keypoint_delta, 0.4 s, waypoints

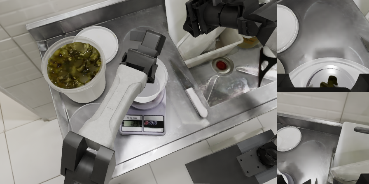R 164 544 450, -48 59 64, 80 0 60, 46. L 1 686 335, -5 86 51, 99 10 -7, 41. Camera 764, 0 92 38, 100 0 0

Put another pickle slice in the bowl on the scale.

R500500500504500503496500497 L475409472506470537515472539
